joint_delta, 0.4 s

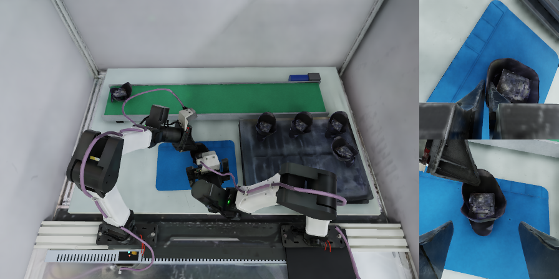R joints 77 105 44 31 60 25, 224 45 79, 94 23 -25, 25 -97 4, 84. L joints -17 101 50 -2 44 13, 317 89 56, 22 -80 -56, -78 -49 39, 3. Camera -173 9 950, 50 2 -86, 1 -100 -2

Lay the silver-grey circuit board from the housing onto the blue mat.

R500500500500500500501 L497512491504520500497
